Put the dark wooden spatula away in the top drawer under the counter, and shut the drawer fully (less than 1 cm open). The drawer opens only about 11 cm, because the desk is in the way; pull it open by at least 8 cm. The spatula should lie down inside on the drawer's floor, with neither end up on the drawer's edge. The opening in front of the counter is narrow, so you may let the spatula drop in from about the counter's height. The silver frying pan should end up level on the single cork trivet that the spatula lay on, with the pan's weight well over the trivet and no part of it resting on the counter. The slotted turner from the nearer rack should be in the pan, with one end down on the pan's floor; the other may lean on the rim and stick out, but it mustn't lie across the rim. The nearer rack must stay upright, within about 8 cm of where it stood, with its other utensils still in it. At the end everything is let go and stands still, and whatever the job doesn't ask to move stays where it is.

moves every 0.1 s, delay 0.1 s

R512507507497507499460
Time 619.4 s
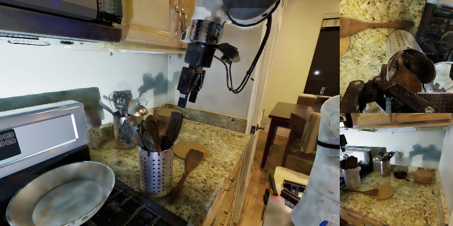C518 R513537368481598500457492410088e636459322

R523513513493514498460
R525513514493514498460
R532515517491517498460
R536515516490520498460
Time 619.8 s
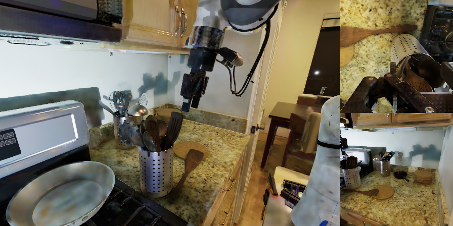C518 R517540371483599497448489415062e636459322

R532511512491517499460
R535512512491518499460
R538514513490520499461
R532511510492517499470
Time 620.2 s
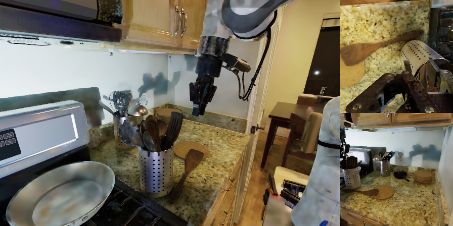C518 R525545377485598492435484426025e637459321

R534514511491519499479
R536516511490521499489
R530513508492517499500
R533516509491519499500
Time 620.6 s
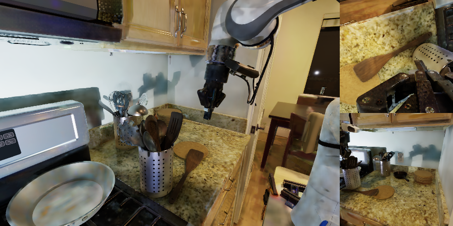C518 R534550381485598486422480440000e638460319

R534518509491521498500
R528515506492518499500
R530518507492519499500
R531521508492521499500
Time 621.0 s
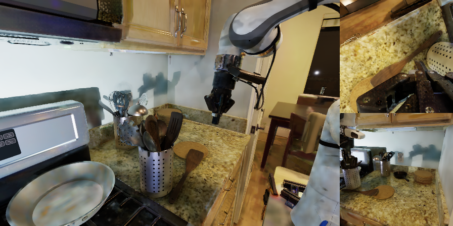C518 R542556385484597482413478456000e638460318

R526517506493518499500
R527521507493519499500
R526525509493522499500
R521521508495519499500
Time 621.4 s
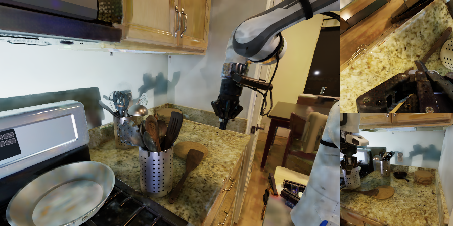C518 R551562388483596477406478473000e637460317

R522526510495520499500
R524530511494522499500
R519526509495519499500
R522530510495520498500
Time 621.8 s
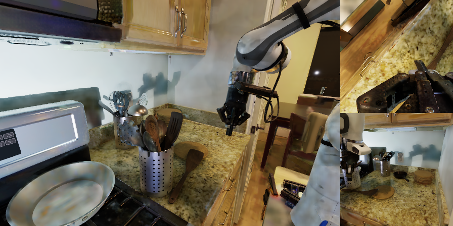C518 R558570390481595475403479492000e635460316

R522533510494522498500
R519528509495519498500
R521531509495521498500
R523534510495522498500
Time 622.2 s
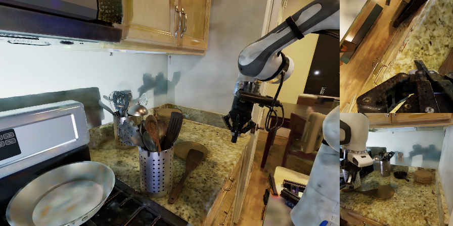C518 R564578392479594474402481510000e631458319

R519529509496520498500
R522533509495521498500
R523535510494523497500
R519530509495519498500
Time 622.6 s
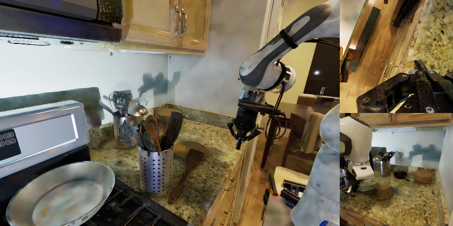C518 R570587394476594474406484529000e627456323

R521533508495521497500
R521535508494524497500
R522537508494527498500
R523539507494529498500
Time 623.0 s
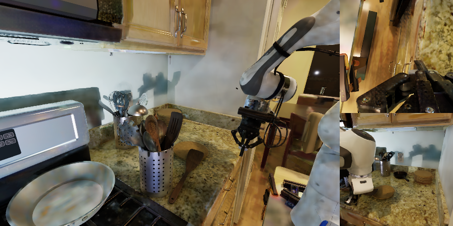C518 R576596396473593474413488548000e622454331

R521538505494530499500
R519536504494530499500
R516534502494529500500
R513532502495527500500
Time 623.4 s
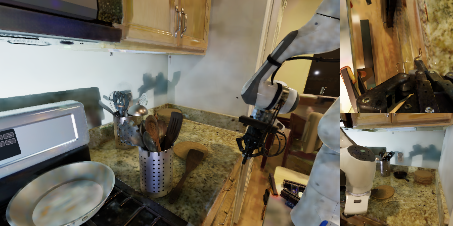C518 R581606397465591477432492573000e617454342

R511531500496527501500
R511530500496526501500
R510528499497526501500
R509527499497526501500
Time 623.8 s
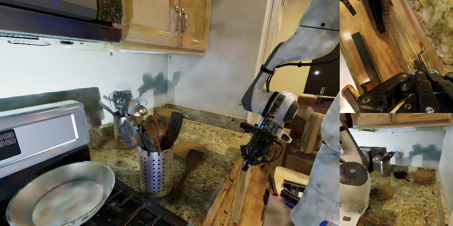C518 R582614396457589483456495589000e612454352

R508526501497526501500
R507525502498526501500
R506525503498526502500
R503524503498526503500
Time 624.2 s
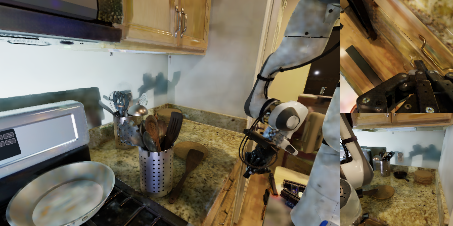C518 R584621395452588493482498598000e605457360

R500523505498526504500
R498523507498526504500
R495522511498526505500
R493521513499526505500
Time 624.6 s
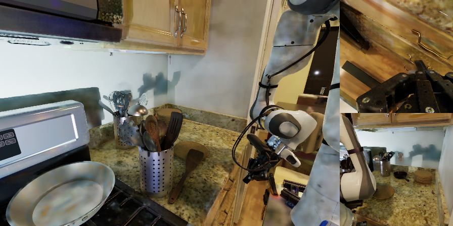C518 R584627395449586505510501599000e599460368

R490519516499525505500e485518531
R489517516500522505500e488516527
R490514516500519505500
R494509513501513504500
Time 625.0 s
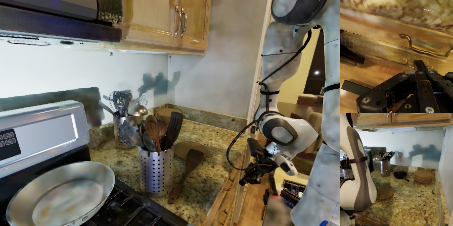C518 R581632398448584516534504594000e594464375

R495507511501511503500
R495505511501510503500
R494505511501510503500
R493505511501511504500
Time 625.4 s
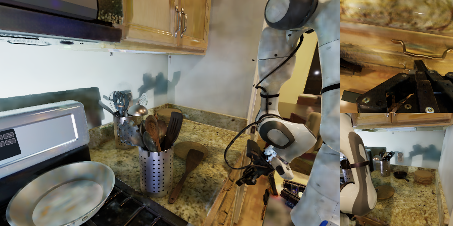C518 R579634401448583521544504590000e592467379

R493505510500511504500
R494505509500511504500
R496503507500508503500
R497502506500506502500
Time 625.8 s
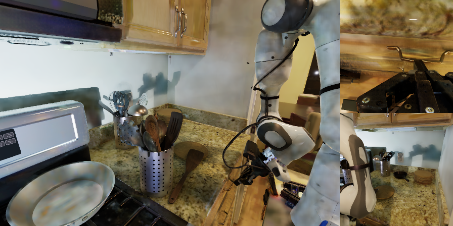C518 R577635403448582526551505586000e591468380

R498501505500504502500
R498500504500503502500
R498499504500503502500
R498499503500503502500
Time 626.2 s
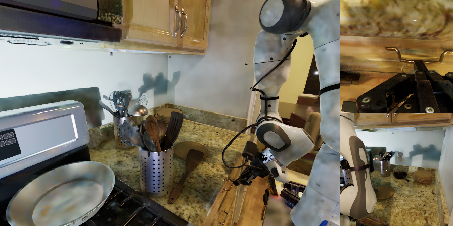C518 R577636403449582527552505585000e590469381

R499499503500503502500
hold
hold
hold
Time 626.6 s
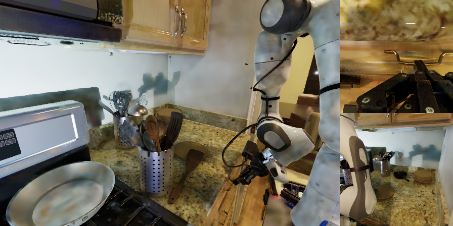C518 R577636404448581528555506584000e591469381

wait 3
R497500502
R494502505
R491503508
R489505509
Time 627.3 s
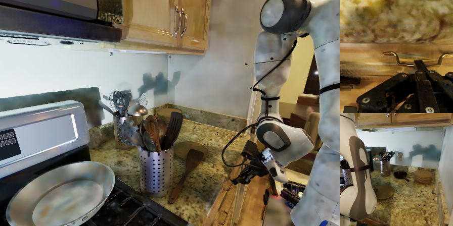C518 R576636405448580529555506583000e591469382

R490506508
R491506507
R494508504
R496509503
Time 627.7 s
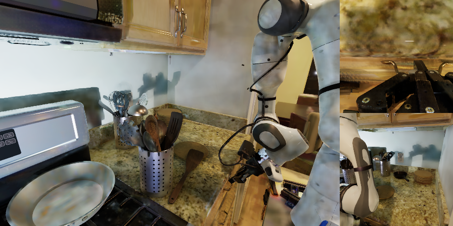C518 R573636408447580529555506583000e589470383

R498511501
R499511500
R498511499
R498511499
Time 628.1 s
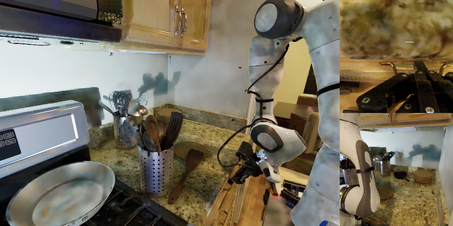C518 R573639408448580529556506583000e588472385

R504510495499498496500
R510509491497498493500
R517509486496498490500
R524509481494498488500
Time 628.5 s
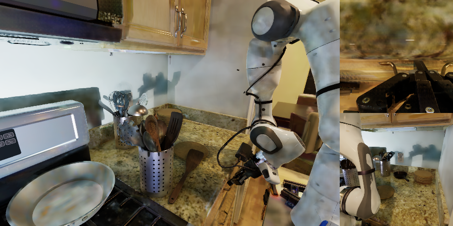C518 R572640408448580529556507583000e587473386

R531509477493498486500e499498497
R536509472491499484500
R540510470491499483500
R542511468490500483500
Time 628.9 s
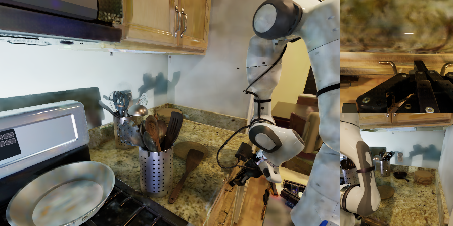C518 R575640407452584527556505583000e587472384

R543511467490500483500
R544511466490500483500
R544512466489500483500
R544512466489499483500
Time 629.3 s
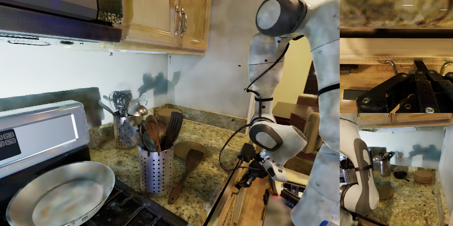C518 R581640402460589523557504582000e588471382

R543513467489499483500
R542512468490499484500
R540509469490499485500
R535507472491499487500
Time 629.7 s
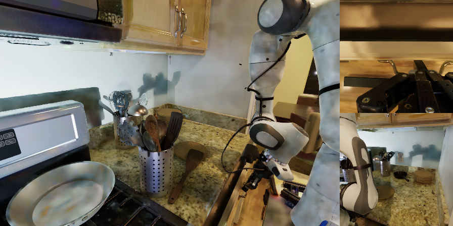C518 R587640398467593519557503582000e588470381

R533507474492499488500
R531506475492499489500
R530506476492499490500e498505506
R527504478493499491500e499504506
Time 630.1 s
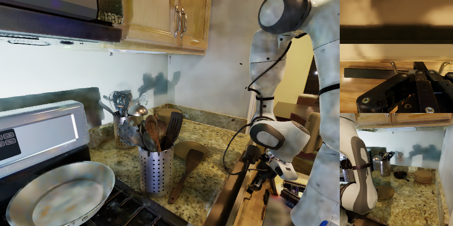C518 R591640395473595516558503582000e588469381

R526504479493499491500
R525503480494499492500
R522503482494499493500
R520503484495499494500
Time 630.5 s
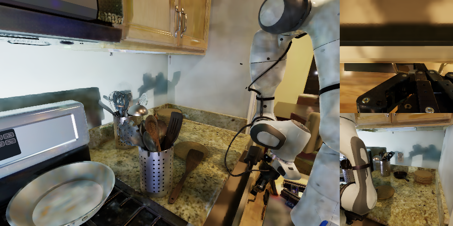C518 R594640393476596513558503581000e589469381

R517504485496499495500
R516504486496499495500
R515504487496498495500
R500500500500500500500
hold
R500499500
R500498500
R500497500
R500497500
R500497500
R500497500
R500497500
R500497500
R500497500
R500497500
R500497500
R500497500
R505484502495496500540
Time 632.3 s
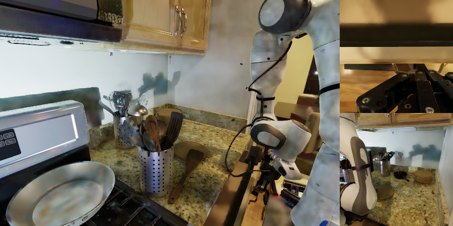C518 R595640392477596513558503581000e589469381

R510472504490491500540
R512468504487484501540
R514467506488480501540
R512468504490477502540
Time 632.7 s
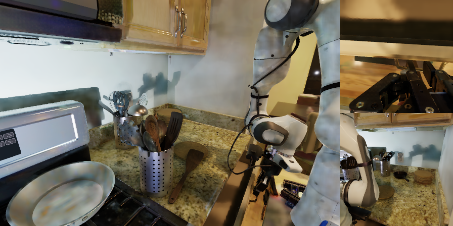C518 R596637392474597500551514585024e593467380

R511471499490475503536
R506471495490474504527
R501470492490474506518
R492465490492475509509
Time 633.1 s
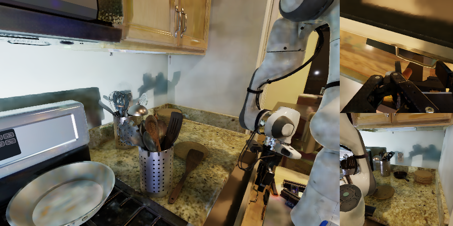C518 R598632392474595482529526592059e600462374

R484460490494476512500
R471453490497478515500
R463448489498478517500
R458445488499479518500
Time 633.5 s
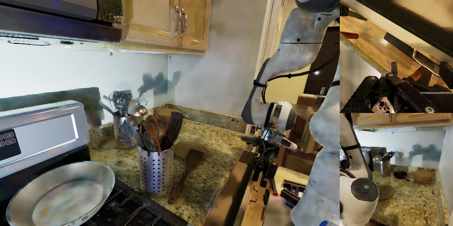C518 R593623389470589466503537593064e606458365

R457444487500479518500
R456445487500478518500
R455447487501477518500
R453452489502475518500
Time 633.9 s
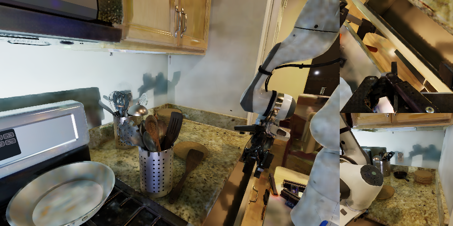C518 R580609385462581456479539590064e610455352

R452456491502475518500
R452465495503475516500
R451473499503477515500
R458481501503481513500
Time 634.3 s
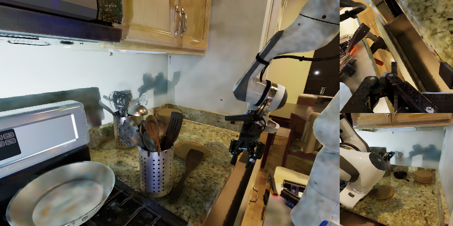C518 R567598382460575447454534582064e612454346

R457489504504482512500
R456495507504482512500
R456499508504483511500
R453504510504482510500
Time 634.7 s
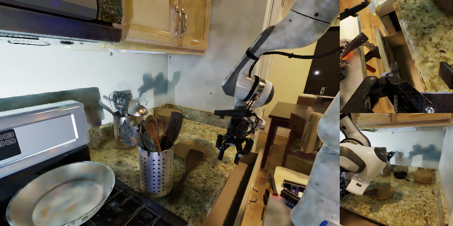C518 R554594382461572443438525574064e609454348

R452508511505482510500
R450511513505482510500
R463510511504487507500
R462511513505487507500
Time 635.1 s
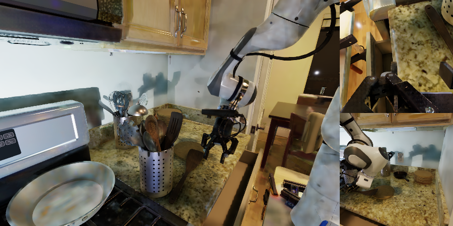C518 R541595384464572440425517565064e602456354

R460512514506486508500
R454513516507484509500
R463511514506488507500
R464518512506489506500
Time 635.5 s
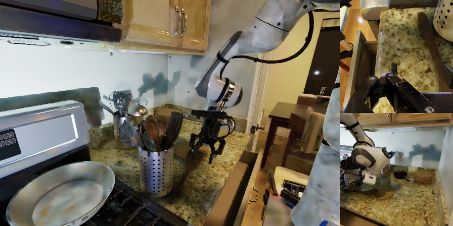C518 R531596386467571438417510555064e595458360

R467523510506490506500
R469525509506490506500
R474523508506491505500
R481523507505494504500
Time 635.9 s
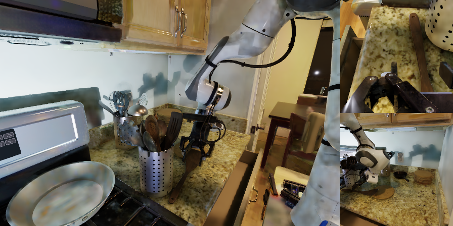C518 R523601387469572437412505548064e588462366

R487521506504496503500
R491519504504498503500
R493517504504498502500
R493515504504498502500
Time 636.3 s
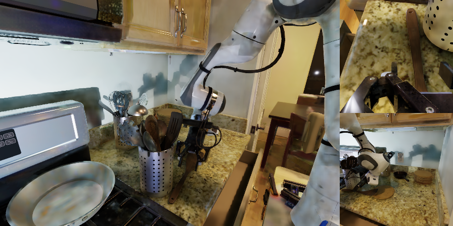C518 R520606386470571437411503546064e584465369

R493513504504498502500
R493513504504498502500
R494513503504498502500
R494511504504498502500
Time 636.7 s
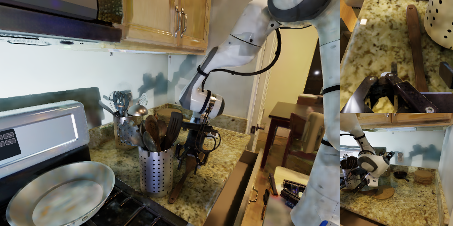C518 R519610386470571437411503545064e582466371

R495508504504498502500
R495506505504498501500
R495504506504499501500
R495503506505499501500
